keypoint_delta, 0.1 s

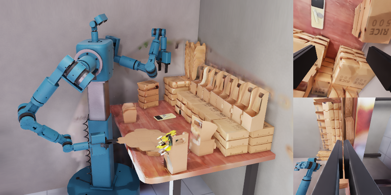R -194 867 1572, 95 0 32, 0 100 1, 2. L 130 561 2176, 0 100 0, -58 0 81, 72. Camera 896, 0 34 94, 100 0 0

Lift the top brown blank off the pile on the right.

R495500490497505509497496508 L500500500500500500500500500
